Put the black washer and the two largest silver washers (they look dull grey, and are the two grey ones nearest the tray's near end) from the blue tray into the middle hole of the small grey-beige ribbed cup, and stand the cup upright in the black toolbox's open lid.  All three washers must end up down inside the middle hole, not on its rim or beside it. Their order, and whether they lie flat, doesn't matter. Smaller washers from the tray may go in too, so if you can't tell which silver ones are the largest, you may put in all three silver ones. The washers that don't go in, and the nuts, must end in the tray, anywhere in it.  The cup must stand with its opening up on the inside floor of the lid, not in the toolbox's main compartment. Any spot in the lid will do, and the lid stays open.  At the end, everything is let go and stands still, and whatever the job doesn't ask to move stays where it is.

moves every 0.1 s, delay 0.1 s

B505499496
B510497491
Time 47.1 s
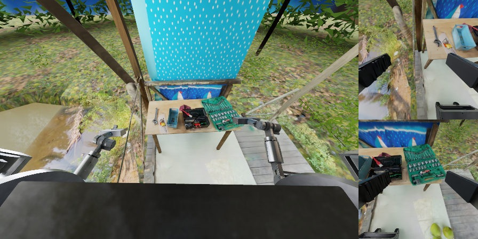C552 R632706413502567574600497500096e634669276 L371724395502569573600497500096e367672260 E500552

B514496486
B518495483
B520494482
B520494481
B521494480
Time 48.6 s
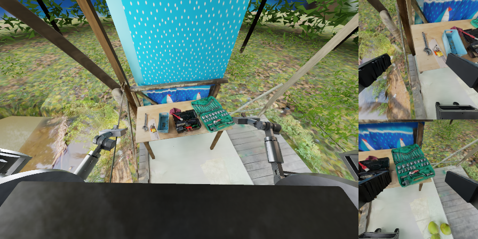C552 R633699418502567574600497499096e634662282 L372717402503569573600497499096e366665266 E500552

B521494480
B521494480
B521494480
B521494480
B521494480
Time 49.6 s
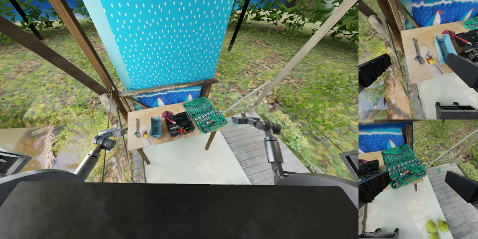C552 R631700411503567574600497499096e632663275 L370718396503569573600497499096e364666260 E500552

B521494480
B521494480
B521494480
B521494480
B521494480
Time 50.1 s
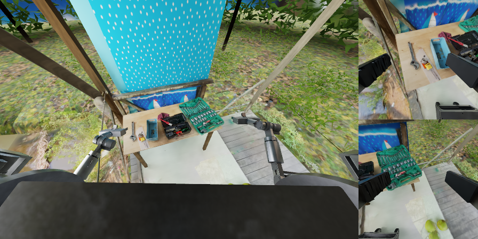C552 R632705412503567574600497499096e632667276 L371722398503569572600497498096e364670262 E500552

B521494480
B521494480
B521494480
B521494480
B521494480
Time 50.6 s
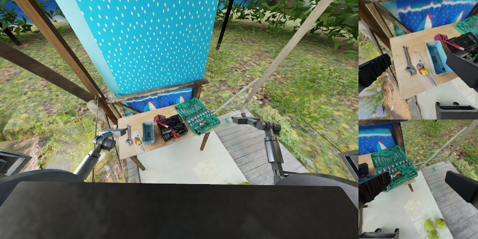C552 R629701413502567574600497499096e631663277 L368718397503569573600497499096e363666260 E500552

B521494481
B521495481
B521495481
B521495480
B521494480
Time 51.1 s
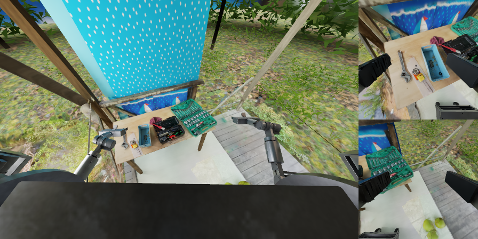C552 R633701415503567574600497498096e634664279 L372718402503569572600497498096e366666265 E500552

B521494480
B520494480
B520494480
B521494480
B521495480
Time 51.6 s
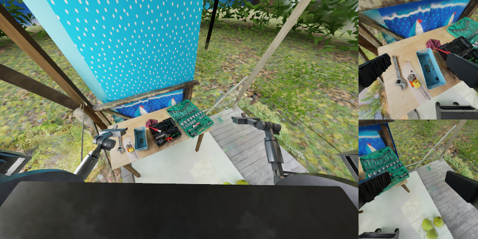C552 R632704414502567574600497500096e634666277 L371721397502569573600497500096e366669260 E500552

B521495480
B521495480
B521494480
B521494480
B521494481
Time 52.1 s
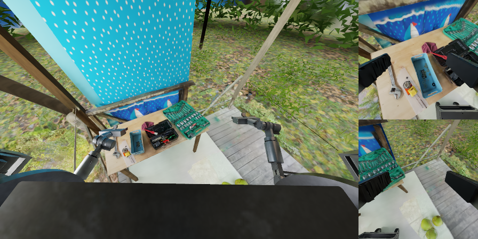C553 R633705413503567574600497499096e633668276 L372723398503569573600497499096e365671261 E500552

B521495480
B521495480
B521495480
B521495480
B521494480
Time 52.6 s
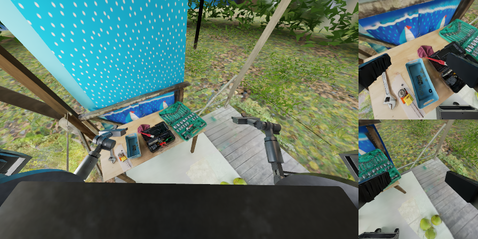C553 R631708414502567574600497499096e633671278 L370725398503569573600497499096e365673261 E500552

B521494480
B521494480
B521495480
B521495481
B521495481
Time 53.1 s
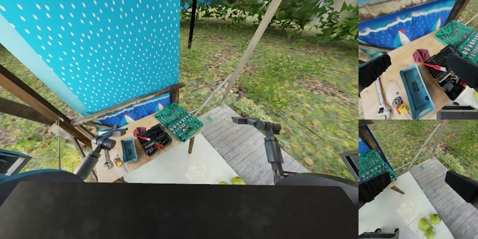C553 R634705412502567574600497499096e636668276 L373723396503569573600497499096e368671260 E500552

B521495480
B521495480
B521495480
B521495480
B521494480
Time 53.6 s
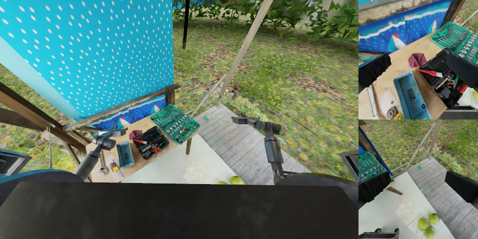C552 R632700416501567574600497501096e637663279 L372718395501569573600497501096e369666258 E500552

B521494480
B521494480
B521495480
B521495480
B521495481
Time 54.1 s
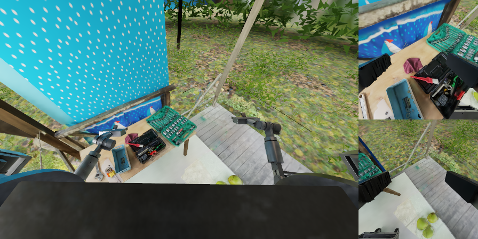C553 R633703412503567574600497499096e634666276 L372720398503569572600497498096e366668261 E500552

B521495481
B521495481
B521495480
B516496485
B512497490
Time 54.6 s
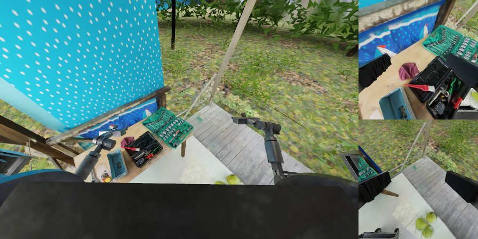C552 R633703415502567574600497500096e635666278 L372721397502569573600497500096e367669259 E500552

B507499494
hold
hold
hold
hold
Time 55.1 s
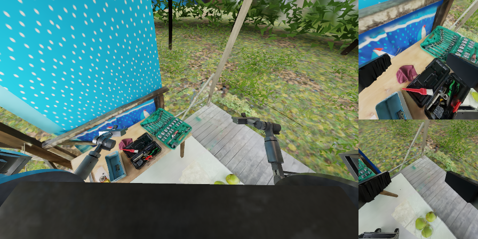C552 R630704414501567574600497501096e634667277 L370722393502569573600497501096e366670255 E500552

hold
L498501495
L496501490
L491504477496498500500
L487506467493497500500
L483507456486494499500
L479509447479490499500
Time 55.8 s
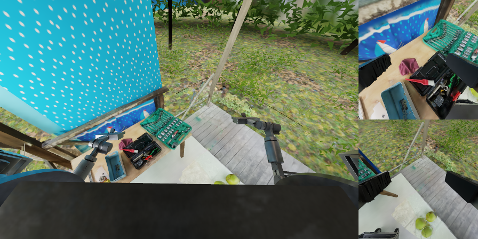C552 R630704414501567574600497501096e634667277 L362725375497581559600497509096e364669251 E500552

L479508445478489498500
L479508443477489497500
L478508444477489496500
L477508445478489494500
L479507449481490494500
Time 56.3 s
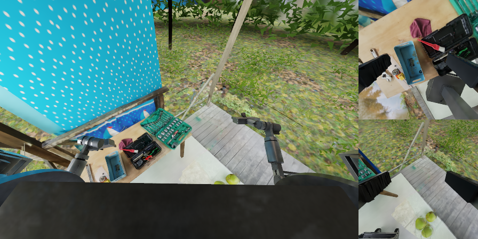C552 R630704414501567574600497501096e634667277 L350730342496599516595499531096e360669250 E500552

L481506453483491495500
L484505461488494496500
L487504471495497498500
L491503480
L495502487
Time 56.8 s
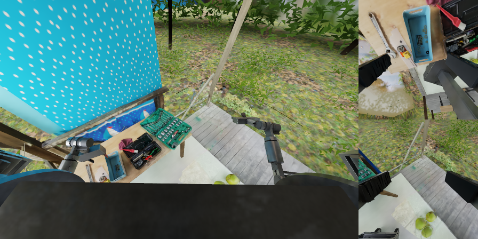C552 R630704414501567574600497501096e634667277 L343733326500600501592500539096e357668248 E500552

L498501494
hold
hold
hold
R500507500e500507500 L501507500e500507502
R500514500e500514500 L500514500e500514502
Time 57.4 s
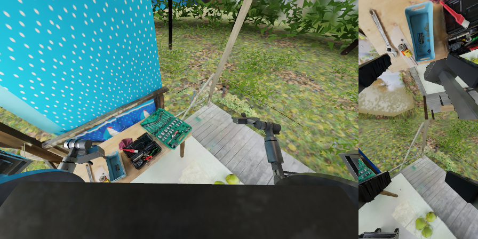C552 R630705414501567574600497501096e634669277 L343734324500600501592500539096e356669245 E500552

R500518500e500517500 L500518500e500518502
R500517500e500517500 L500518500e500518502
R500517500e500517500 L500517500e500518502
R500518500e500517500 L500517500e500518502
R500518500e500517500 L500518500e499517502
